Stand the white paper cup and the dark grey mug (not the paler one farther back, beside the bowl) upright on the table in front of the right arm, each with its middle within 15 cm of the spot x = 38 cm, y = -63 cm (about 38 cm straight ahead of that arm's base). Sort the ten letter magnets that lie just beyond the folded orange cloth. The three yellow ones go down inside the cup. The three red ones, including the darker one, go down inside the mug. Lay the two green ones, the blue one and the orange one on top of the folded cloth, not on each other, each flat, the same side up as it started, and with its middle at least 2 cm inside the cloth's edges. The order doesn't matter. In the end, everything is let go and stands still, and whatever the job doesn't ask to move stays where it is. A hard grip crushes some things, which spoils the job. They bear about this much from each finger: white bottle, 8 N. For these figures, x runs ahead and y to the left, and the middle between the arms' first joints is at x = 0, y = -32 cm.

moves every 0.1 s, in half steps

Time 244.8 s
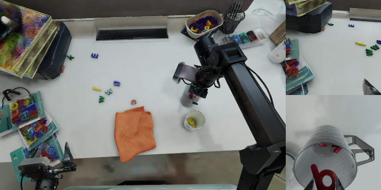C568 R552661321497600507542495591023 L427659271491520597599495510088

R500540500490498495500
R500536498492498495500
R500532498494500495500
R500530498494500495500
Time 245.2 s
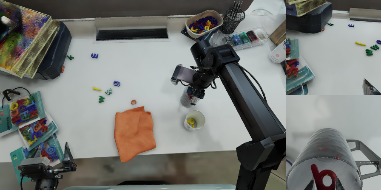C568 R551666322498600504541497591023 L427659271491520597599495510088

R500528498494500495500
R502526496494498495500
R502524496494498495500
R502524496496500496500
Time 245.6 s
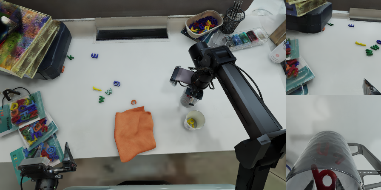C568 R551669322498600503541498591023 L427659271491520597599495510088

R502520496496500496514
R504514496496500496506
R504510496
R504510496
